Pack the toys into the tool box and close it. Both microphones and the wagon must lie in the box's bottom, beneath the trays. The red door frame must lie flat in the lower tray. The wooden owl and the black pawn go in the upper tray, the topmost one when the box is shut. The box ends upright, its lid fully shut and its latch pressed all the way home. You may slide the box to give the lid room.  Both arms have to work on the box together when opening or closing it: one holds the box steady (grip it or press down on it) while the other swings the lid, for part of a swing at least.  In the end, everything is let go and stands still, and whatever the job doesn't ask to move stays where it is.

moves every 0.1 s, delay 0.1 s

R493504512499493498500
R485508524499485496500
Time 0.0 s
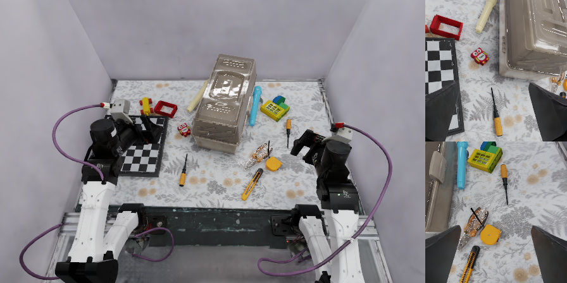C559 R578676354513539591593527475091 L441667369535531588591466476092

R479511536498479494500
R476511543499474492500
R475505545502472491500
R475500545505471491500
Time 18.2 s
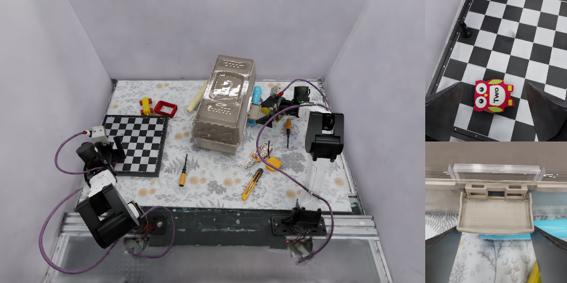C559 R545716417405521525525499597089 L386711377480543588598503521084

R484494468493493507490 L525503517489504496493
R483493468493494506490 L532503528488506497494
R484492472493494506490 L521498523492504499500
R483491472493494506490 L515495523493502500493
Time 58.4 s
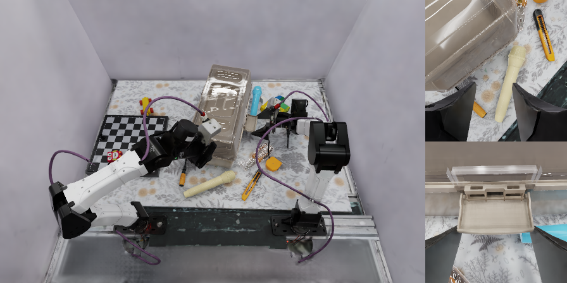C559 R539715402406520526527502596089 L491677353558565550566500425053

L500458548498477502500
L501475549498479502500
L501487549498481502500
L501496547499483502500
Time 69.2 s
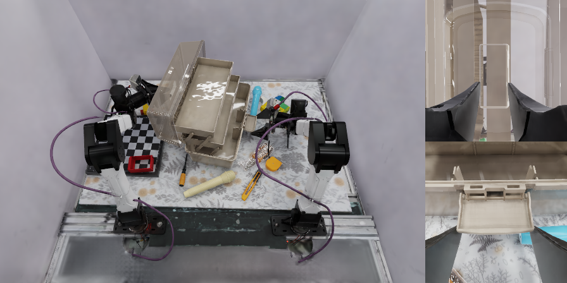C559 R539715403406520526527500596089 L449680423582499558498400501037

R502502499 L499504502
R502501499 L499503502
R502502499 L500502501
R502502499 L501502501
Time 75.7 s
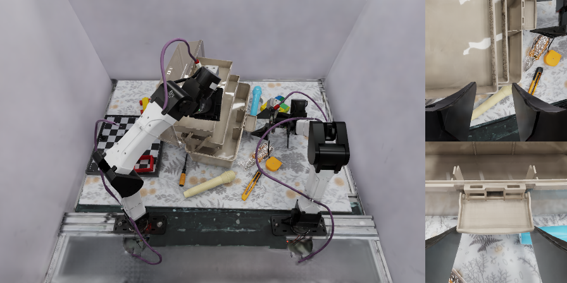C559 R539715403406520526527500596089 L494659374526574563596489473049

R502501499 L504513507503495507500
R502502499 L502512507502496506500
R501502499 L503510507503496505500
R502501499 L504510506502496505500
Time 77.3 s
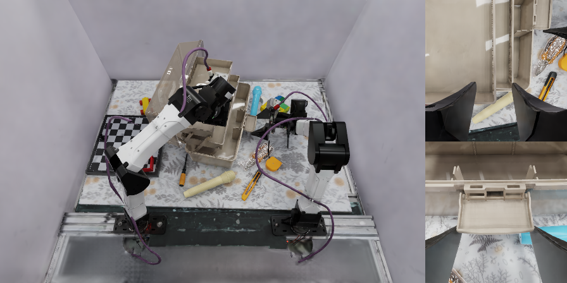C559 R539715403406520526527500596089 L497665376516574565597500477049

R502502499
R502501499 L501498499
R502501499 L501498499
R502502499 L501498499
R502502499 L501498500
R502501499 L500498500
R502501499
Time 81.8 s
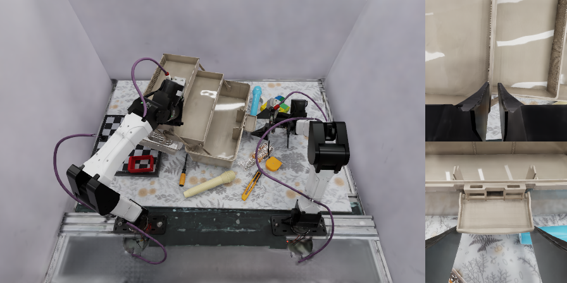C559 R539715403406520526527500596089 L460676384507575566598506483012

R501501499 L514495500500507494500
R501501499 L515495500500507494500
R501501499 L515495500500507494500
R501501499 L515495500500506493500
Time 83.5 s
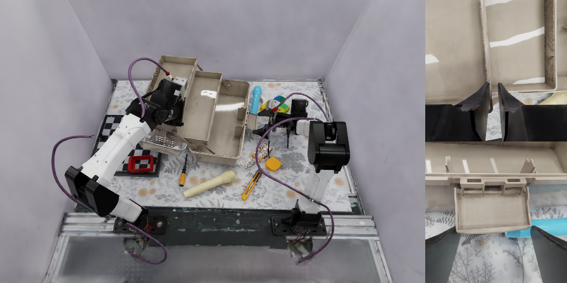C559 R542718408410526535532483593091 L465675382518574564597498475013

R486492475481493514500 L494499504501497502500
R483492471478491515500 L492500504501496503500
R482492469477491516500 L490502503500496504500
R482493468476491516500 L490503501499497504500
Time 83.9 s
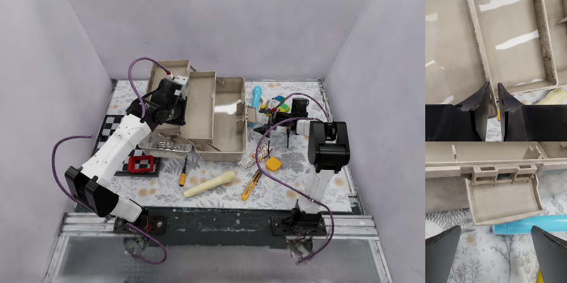C559 R543717410411527537533480592091 L466674383520573566597496475012

R483493469477491516500 L490503500499497504500
R493491468479491515500 L491503500499498504500
R504489469482491513500 L494503499498499503500
R512487472486493512500 L495504498498499503500
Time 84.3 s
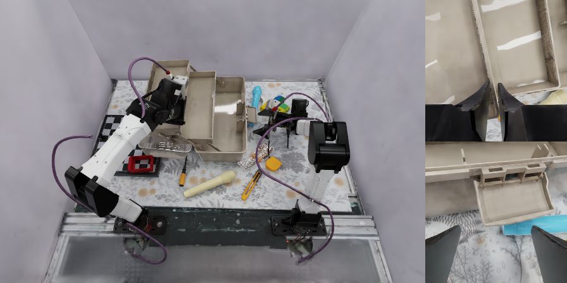C559 R542719405409526532531492595091 L465674384518572567597498476012

R517481479490494510500 L497504498
R514478485492496510500 L498505499
R509476488492498510500 L499505499
R506476494488504510495 L500504500
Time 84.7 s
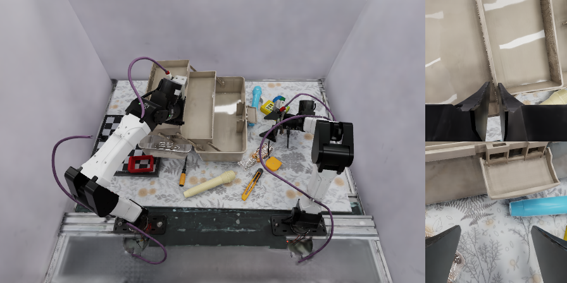C559 R550719403409528532532497595091 L464674383516573566597499477012

R506475500485510510495 L500504500
R506472507482515509492 L493505499499500500518
R508471511481519507500 L486505499499500500518
R510472514480521506493 L486497499500501500519
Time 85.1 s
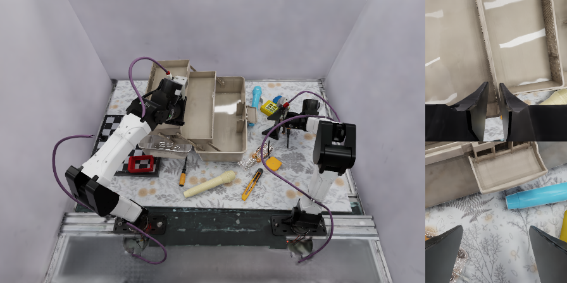C559 R553717405413531539543509590083 L463675384515574566598500478029

R512475515480522506500 L490492497500502500507
R511476515480522506493 L494476495500502500505
R511475516482522506500 L496461495
R508472515487518506500 L497460496
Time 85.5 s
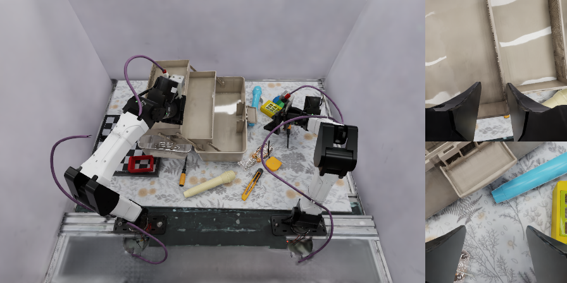C559 R557717408423540549561523576076 L461670384516574566597499478036

R506469516488518506500 L503475483499507501500
R505468517486519506500 L508493468495512503500
R502470517486519506492 L514510459494516504500
R499471514486518507492 L518515455496519502500
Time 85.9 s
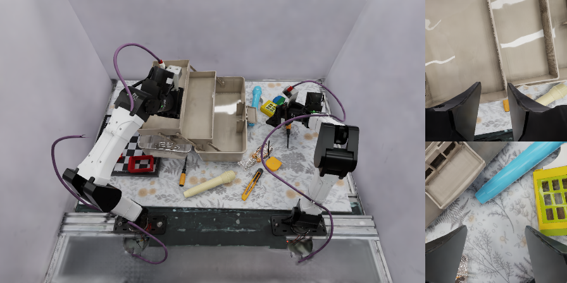C559 R562714414433547558574529561073 L462664380517575564596502473036

R495476511487517507494 L518520454498520500500
R493478506489512507500 L513517465499516499500
R489479507490512507500 L516518473500516498505
R487480508490513507500 L519522477501517498505
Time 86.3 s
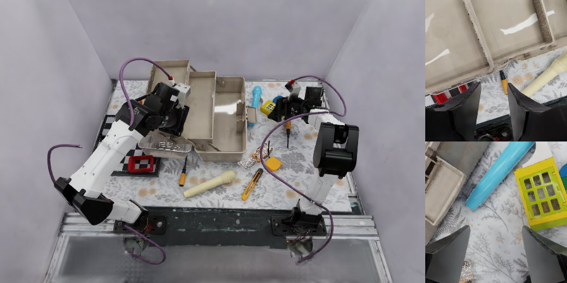C559 R563713417442553562581534547068 L464670368523578558591503459037

R484482510489514507500 L521531472500519499500
R485482508491512508500 L518522477500516498500
R485485509491512508492 L518520479501516496500
R485490508490514508492 L519522480502517496500
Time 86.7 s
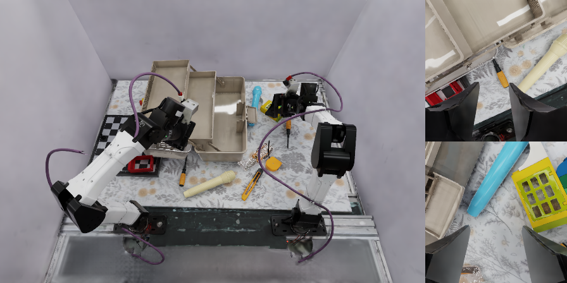C559 R560712419449558563586536536066 L468679360529581552584504447041

R484493509488515508494 L520532475500519497500
R486493508490513508500 L518525479500517497500
R486495509490513508500 L519524481501516496500
R485496508489514508500 L519526481501517496500
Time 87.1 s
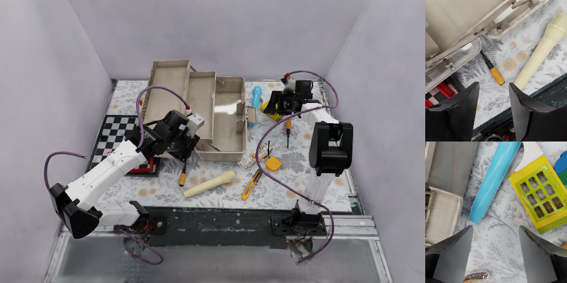C559 R559713421457564564590538523060 L470688354534582545576504436041

R483496510489516507500 L520533475500520496500
R485494508491514507500 L517525479500517496500
R484495507491514508492 L518525480500516495506
R484496508490515508492 L519526479501517495506
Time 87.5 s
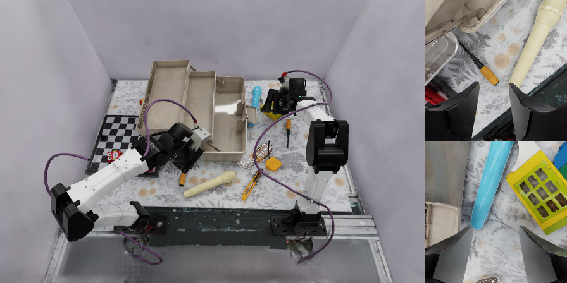C559 R556715422464569562592538511058 L473698348539584539567504426042

R483496510490516508494 L520532475500519496500
R485495509491514508500 L517527479500517496500
R486495507492513508500 L517522482500515495500
R487494506492512508500 L516518485500513495500
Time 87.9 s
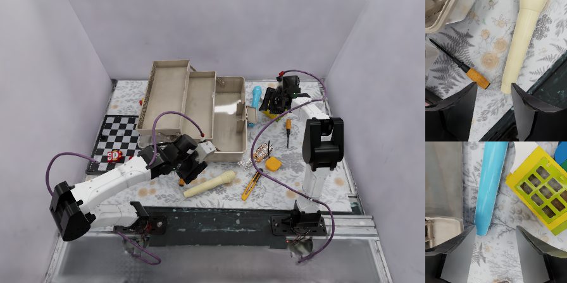C559 R555716424471574560592538498052 L476707341542585532556503417046

R486494506493511508500 L515517484500512495500
R486494506494511507500 L513515485499511495500
R486494504495510508500 L511514487499510495500
R486493504496508508500 L510512489499509496500
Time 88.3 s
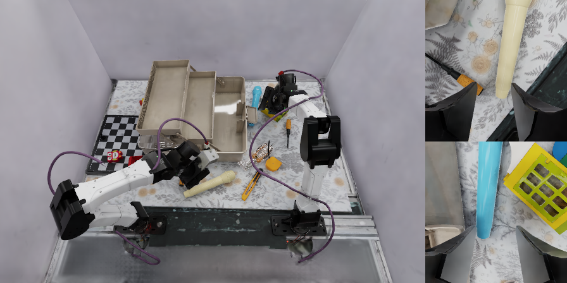C559 R554718425475578558592537489052 L478712338545585528549502413046

R487492505497508508500 L510511489499508496500
R487491506498507508500 L509510489499508496500
R487491506498507508500 L508512488499508497500
R488491505498507508500 L507513488498508497500
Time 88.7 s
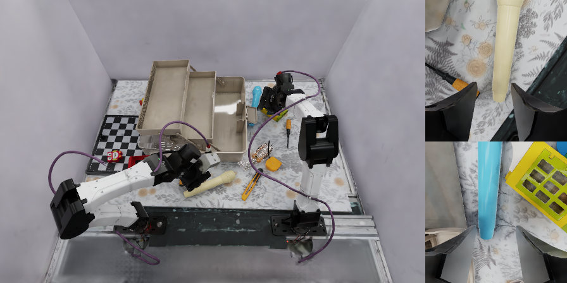C559 R553718425477579557592537485052 L479714337547584526545502411046

R487491505498506508500 L507510489499507497500
R488490505499505508500 L506508492498506497500
R488490505499505508500 L506506493499505497500
R488490505500504508500 L505506493498504497500
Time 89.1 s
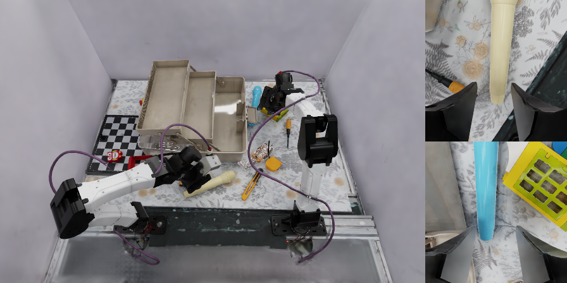C559 R553719426479580556591536483052 L480715336548584525543502410046

R488490505500504508500 L504506493498504498500
R489491504500503508500 L504506493498504498500
R491493503500503506500 L503505493498503498500
R491494503500502506500 L503503495499502498500
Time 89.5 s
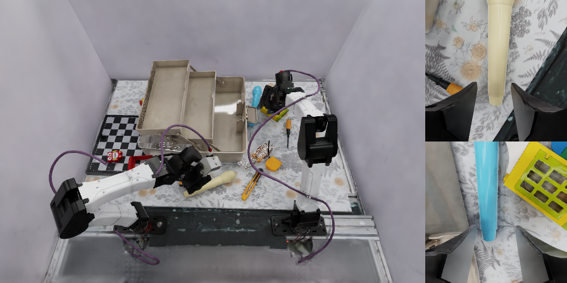C559 R553718426479580556590539478051 L480716335549584522541501409046

R491494503501500505500 L502501498
R492494502501499504500
R493496501501498503500 L501498501
R493497500501497502500
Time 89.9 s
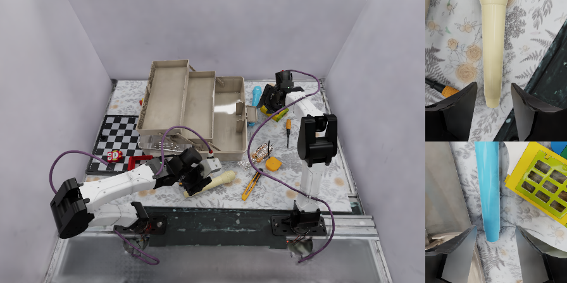C559 R552717427479580557588540476051 L481717334550584522540500408046

R493498500501497502500
R494498500501497502500
R494498500501497502500
R494498500501497502500
R495499499
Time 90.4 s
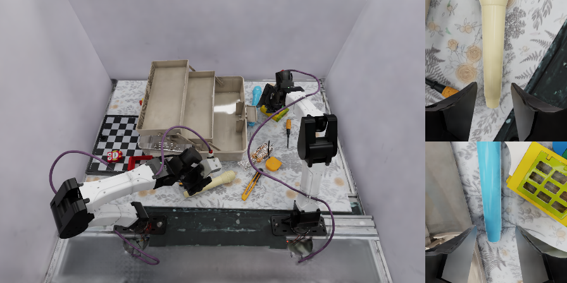C559 R552716427478579557588541477051 L481717334551584522540500408046

R496499499
R498500498
R499501498
R500501498
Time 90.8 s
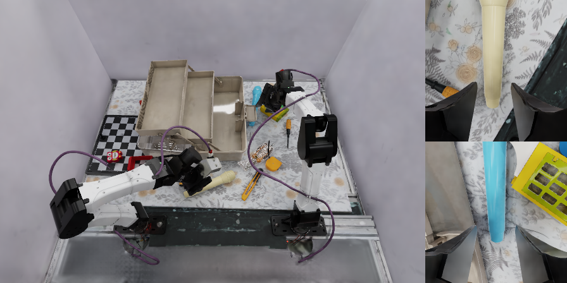C559 R551716428476578558588543479051 L481716334551583522540500408046

R500501498
R500502497
R503502503 L501511502500500501507
R506503509 L503523505500501501507
R503505516 L505533506500501501505
R500510521 L508539506
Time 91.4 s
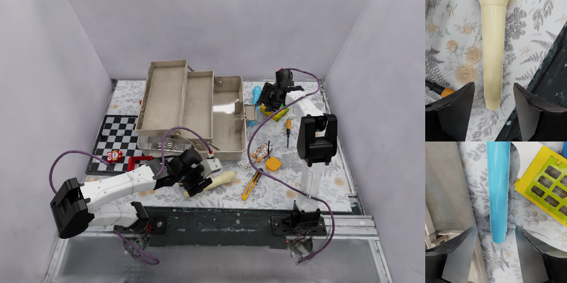C559 R550715431473577558587545482051 L481723334549585521539500408053

R495515515498502498500 L509534505
R489517507498503497500 L509528506502501497500
R491515493497504496500 L508516505502501497500
R492513485498504496500 L507508505502501497500
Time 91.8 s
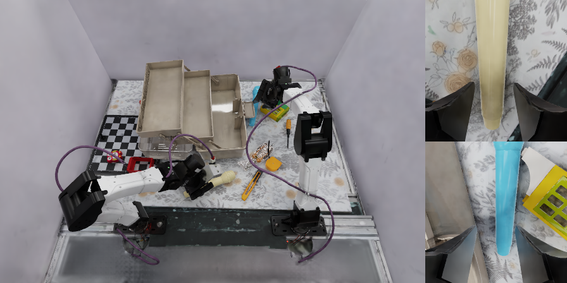C559 R548716434472576558587545483051 L481731334549585520539500408053

R495513479497504497500 L507502504502501497500
R500511473497504497500 L505502503
R503500475499504497500 L502503501
R505489480502504498500 L501504500
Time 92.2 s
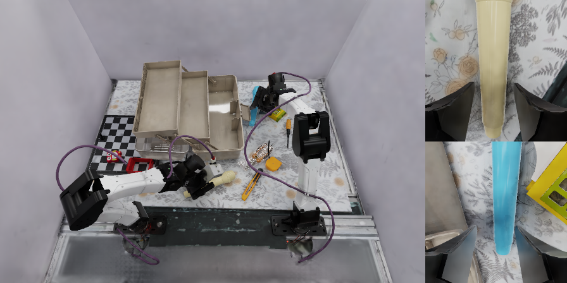C559 R544724427472580554588543481051 L483731336551583522539500408053

R508484484504505498500 L500504499
R509487485504505498500 L500504499
R509490484503505497500 L500502499
R509492483502504497500
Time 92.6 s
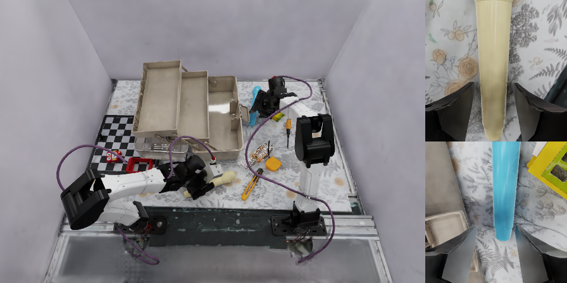C559 R544722422472579555588544481051 L483732336551583522539501408053

R509493482502504497500
R509493481502504497500
R509494486502504497500
R509494492502505497500
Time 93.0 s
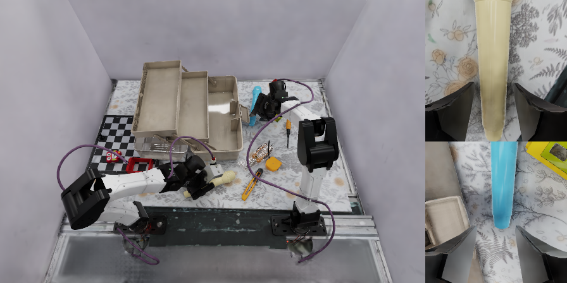C559 R544721417472579555588544482051 L483732335551583522539500408053

R512492504502505497500
R516489512502505497500
R516489511502505497500
R518487517502505497500
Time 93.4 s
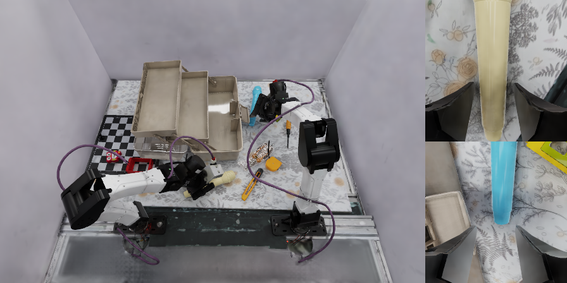C559 R544719418471578555588545483051 L483732335551583521539500408053

R520490519502505497500
R525495519500506496500
R527505511497507494500
R530511508496508493500
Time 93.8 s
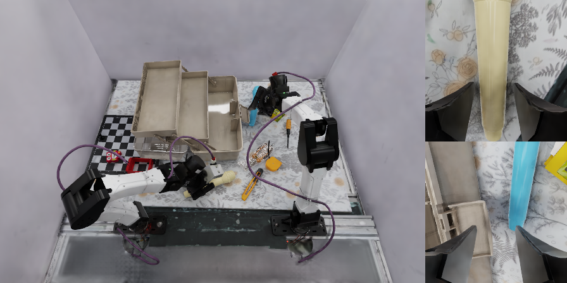C559 R541713423466574558586549488051 L483732335551583521539500408053

R533512507496508492500
R535510510497509492500
R536508512497509491500
R536507512498508491500
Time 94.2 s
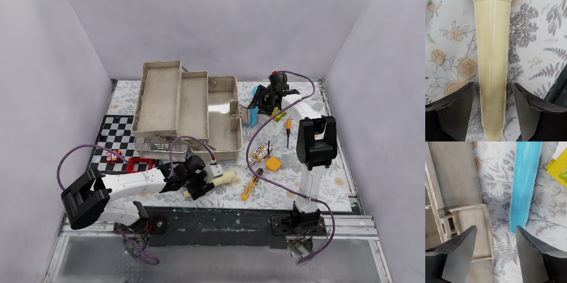C559 R542714424466575557586549487051 L483732335551583521539500408053

R535508510498508491500
R534510507497508491500
R533511504497508491500
R533511504497508491500
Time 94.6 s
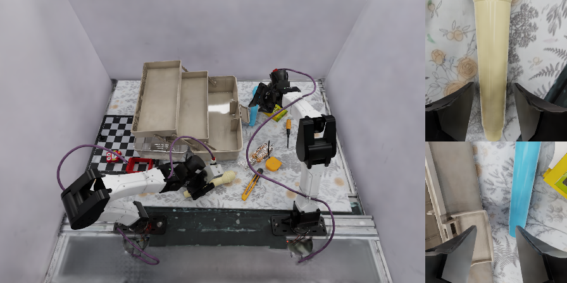C559 R542713426466575557586549487051 L483732335551583521539500408053

R533511503498508491500
R533511503498508492500
R530510504498508492500
R523509503498507493500
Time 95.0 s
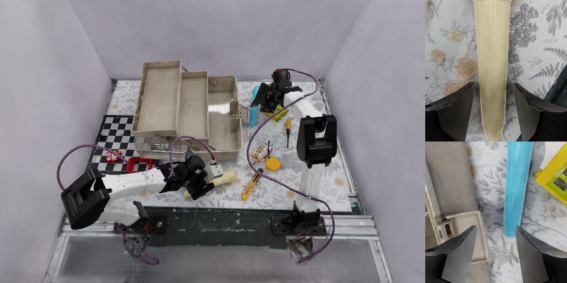C559 R548714426469577557586547483051 L483732335551583521539500408053

R513507501499505494500
R506503501500503495500
R503499502501502497500
R500498501
